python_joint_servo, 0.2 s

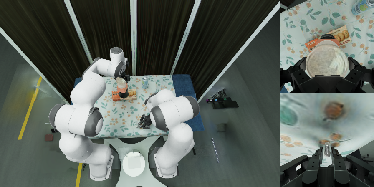R joints 35 11 -18 -162 82 131 -34, 243 -58 23, -21 67 -71, -95 -30 0, 19. L joints -8 3 -10 -117 1 120 -42, 537 88 270, 1 0 -100, -36 -93 0, 85. Camera -106 -23 1238, 47 -3 -88, -3 -100 2
right.servo_j([0.613, 0.186, -0.323, -2.824, 1.435, 2.293, -0.600])
right.gripper.move(0.019)
left.servo_j([-0.132, 0.053, -0.169, -2.049, 0.016, 2.103, -0.727])
left.gripper.move(0.085)

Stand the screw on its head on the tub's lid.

right.servo_j([0.608, 0.189, -0.329, -2.822, 1.424, 2.279, -0.598])
right.gripper.move(0.000)
left.servo_j([-0.131, 0.024, -0.169, -1.996, 0.009, 2.014, -0.722])
